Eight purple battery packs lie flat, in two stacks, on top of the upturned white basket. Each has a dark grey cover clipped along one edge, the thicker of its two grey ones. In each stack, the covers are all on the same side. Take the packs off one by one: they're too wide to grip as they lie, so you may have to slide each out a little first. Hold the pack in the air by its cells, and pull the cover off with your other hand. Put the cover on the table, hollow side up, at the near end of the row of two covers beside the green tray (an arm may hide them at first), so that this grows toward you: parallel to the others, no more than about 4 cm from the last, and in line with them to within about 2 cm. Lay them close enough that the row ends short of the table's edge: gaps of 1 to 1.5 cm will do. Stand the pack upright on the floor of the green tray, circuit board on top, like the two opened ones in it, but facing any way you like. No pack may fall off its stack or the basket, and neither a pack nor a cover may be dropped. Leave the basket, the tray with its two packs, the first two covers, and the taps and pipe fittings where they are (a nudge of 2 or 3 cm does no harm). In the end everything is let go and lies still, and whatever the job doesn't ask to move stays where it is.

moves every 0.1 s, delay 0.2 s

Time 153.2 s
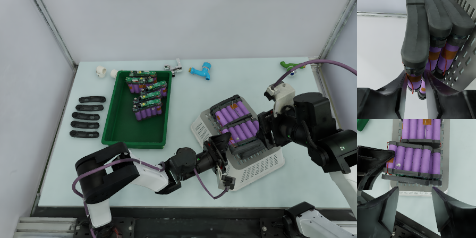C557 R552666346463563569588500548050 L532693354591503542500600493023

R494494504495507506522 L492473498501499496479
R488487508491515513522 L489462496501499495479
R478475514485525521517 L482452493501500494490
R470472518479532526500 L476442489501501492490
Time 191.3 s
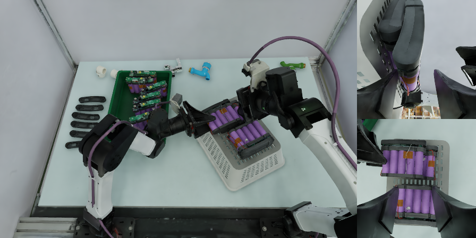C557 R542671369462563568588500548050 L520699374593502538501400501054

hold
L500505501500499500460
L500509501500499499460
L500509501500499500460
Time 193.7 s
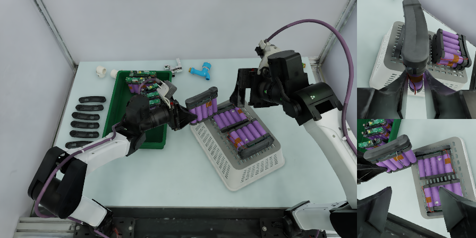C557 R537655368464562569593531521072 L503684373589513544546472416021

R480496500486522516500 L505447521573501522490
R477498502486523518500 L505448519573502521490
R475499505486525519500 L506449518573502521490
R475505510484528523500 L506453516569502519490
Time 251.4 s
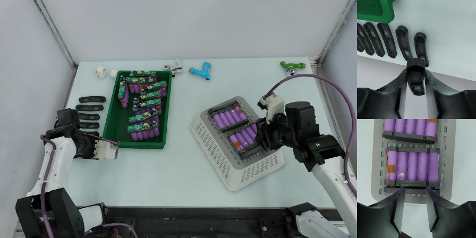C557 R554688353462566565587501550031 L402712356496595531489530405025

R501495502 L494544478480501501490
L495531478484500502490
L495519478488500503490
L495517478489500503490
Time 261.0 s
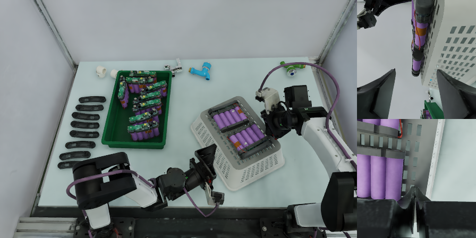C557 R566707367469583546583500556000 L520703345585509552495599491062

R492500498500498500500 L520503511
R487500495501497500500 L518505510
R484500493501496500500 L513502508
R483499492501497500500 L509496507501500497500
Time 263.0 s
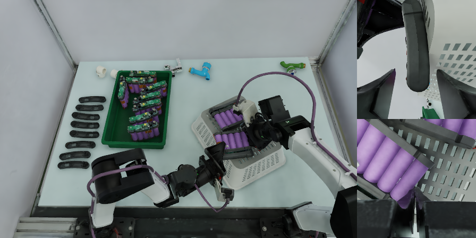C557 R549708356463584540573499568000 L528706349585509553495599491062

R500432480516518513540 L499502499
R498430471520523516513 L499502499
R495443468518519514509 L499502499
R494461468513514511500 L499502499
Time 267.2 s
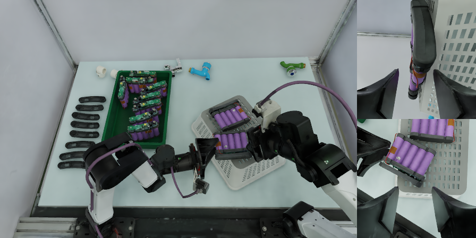C557 R546679343460562567586500551050 L522705352599503517498600491052

L511498504503502499500
L508502504
L506503504
L507503503
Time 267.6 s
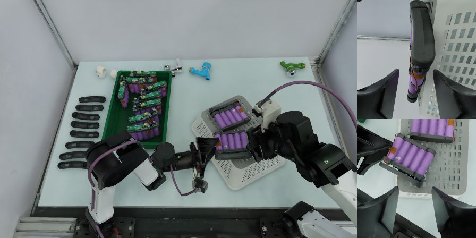C557 R546679343460562567586500551050 L523705353599502514499600491052

L507503503
L506503502
L503502502
hold
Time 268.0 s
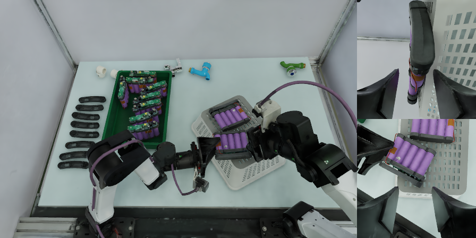C557 R546679343460562567586500551050 L524706353599502514499600492052

hold
L501502500500500500460
L501503500500500500460
L500503500499500500460
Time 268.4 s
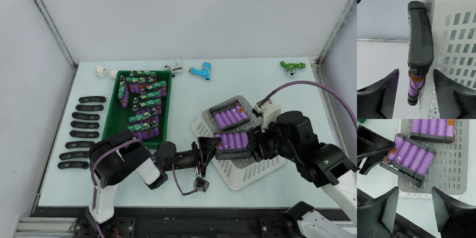C557 R546679343460562567586500551050 L524706353599502513499600493047

L499501500499499499478
L499493500498499498479
L498484500497499497479
R495492505496508506522 L498473500497499496490
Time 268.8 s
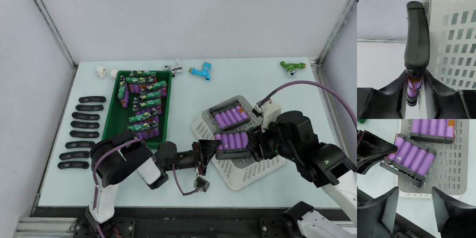C557 R546679343460562567586500551050 L525706353599502513499600494022

R490485509491515511522 L497463500496499495490
R481470517486524519516 L492451499496500494490
R476466521480531524500 L487441499497500493490
R470464523477534528500 L476426502497499493490
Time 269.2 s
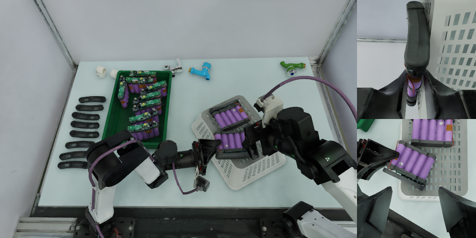C557 R545674345461560569589507545072 L525706353599505513496599490022

R468464524475537530500 L464414507498497492490
R466471529475537531500 L457418531495487490490
R463475533476538531500 L456430551491479489490
R463489537476536530500 L464453565486475490490
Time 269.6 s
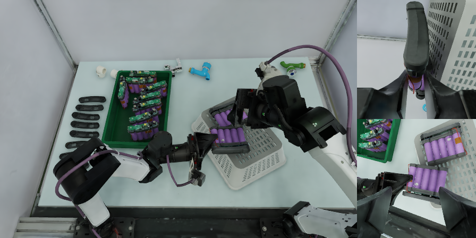C557 R534660357464562570592537515072 L519693354599507513495598481022

R462500539477534529500 L470467572483473491490
R474516529480527522500 L475464564489476490490
R485526520483521515500 L481459554496480489490
R495522507489513509500 L487458535502487489490
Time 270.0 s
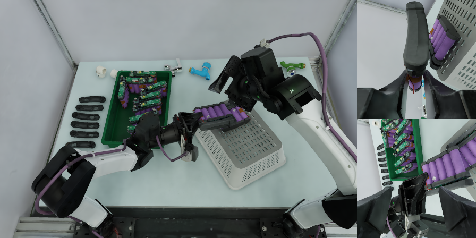C557 R521653371467564569576562479072 L509686371594510533502593464021

R499514502494508505500 L492456520507492490490
R501513500496505502500 L495455511509495490490
R502512499497503500500 L497454509511496490490
R503512498497502499500 L497451509512496489490
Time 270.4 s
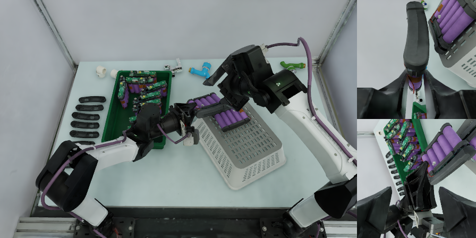C557 R518656375469567567565567464072 L505687380589515542506589455021

R503512498497502498500 L497449510514496489490
R504510497497501498500 L498450509514497489490
R503505498 L498454507513497490490
R502504498 L498460504512498491490
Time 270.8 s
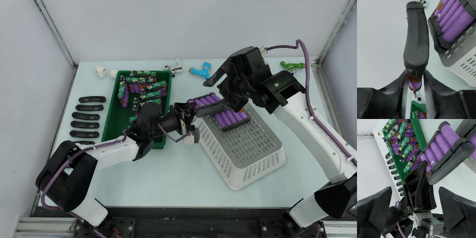C557 R518658375469568567564567462072 L505686381589515543507589454021

R502503498 L498467501510499493490
R502502498 L499475500508500494490
R502501498 L500485500506500496490
R502500498 L501494500503501498490
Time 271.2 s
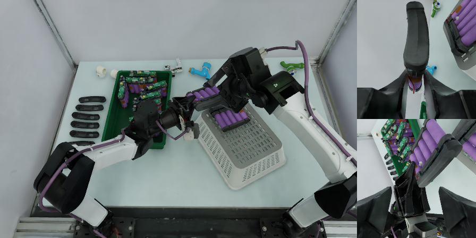C557 R518659375470569566564566461072 L505678382588507546514591461021

R501500498
R501500498 L501505499
L501507499
L501507499
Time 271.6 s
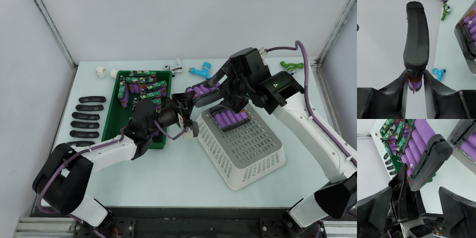C557 R518660375470569566564566460072 L505674382588501547517592466021

L501507499
L501507499
L501507499
R500498500 L501507500
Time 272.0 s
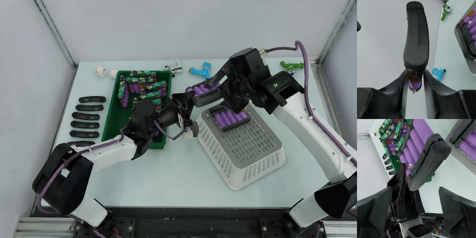C557 R519660374470570565565565460072 L505674382589501546517592466021

R500498500 L500506500
L500506500
L500507500
L500506500
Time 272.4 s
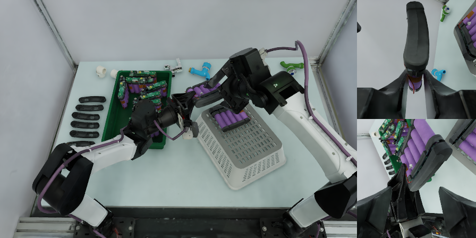C557 R519660374470570565565565460072 L505674382589501546517592466021

R491494499502496512500 L500506500
R482489499504493524500 L500506500
R478489494504489537500 L500505500
R477485493505487547500 L500504500
R479487492505486550500 L500504500
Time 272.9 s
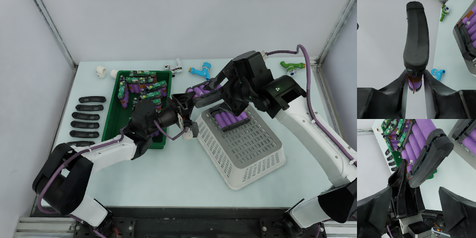C557 R518661372463567565560570462072 L505674382589501546516592465021

R479487489505485551500 L500503500
R481490490504487544500
R485492491503489537500
R487494501502493524500
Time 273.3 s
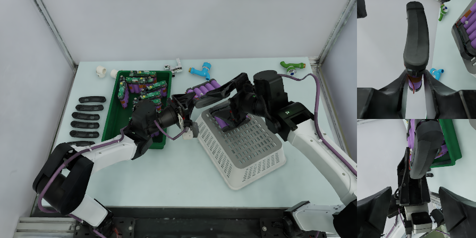C557 R517666369437548561531588463072 L505675382589502546516592465021

R489497510502496514500
R489496516503497508500
R489503520502497505500
R488506521500498503500
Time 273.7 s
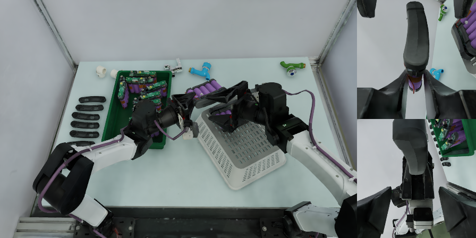C557 R514668368426534558513592464072 L505675382589502546516592465021

R489503521501498503500
R491497516501498503500
R493492510502498504500
R495490506503498504500
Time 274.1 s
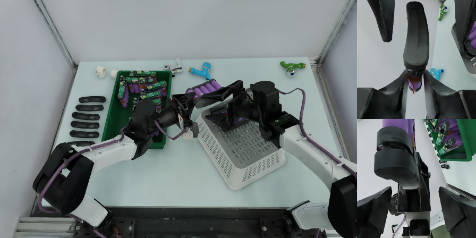C557 R512673374426536557514591460072 L505675382589502546516592465021

R495490505503498504500
R496491505503498504477
R496491505502498503477
R496492504502498503482
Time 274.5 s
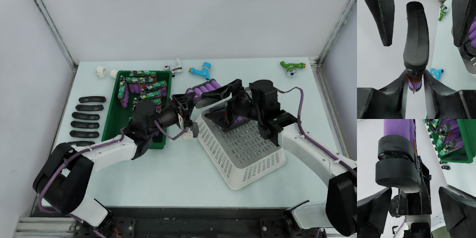C557 R512673374426535557513591461066 L505675382589502546516592465021

R496492504502498503500
R496493504502498503500
R497494503501498502500
R498496502
